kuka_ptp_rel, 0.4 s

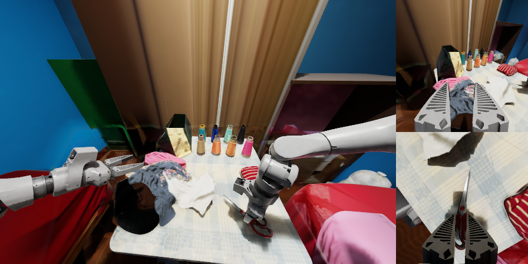R joints 53 -66 -133 -141 120 -55 -47, 251 -205 50, 0 0 -100, 78 -62 0, 31. L joints 91 26 -55 -143 -30 47 -57, 403 313 259, 73 -50 -46, -57 -82 0, 76. Base. Camera 45 26 658, 83 -1 -56, -2 -100 0

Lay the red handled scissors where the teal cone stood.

R: PTP_REL {A1 1.39, A2 2.89, A3 3.32, A4 4.34, A5 1.22, A6 -2.64, A7 4.63}
R: GRIP(28.6)
L: GRIP(77.3)
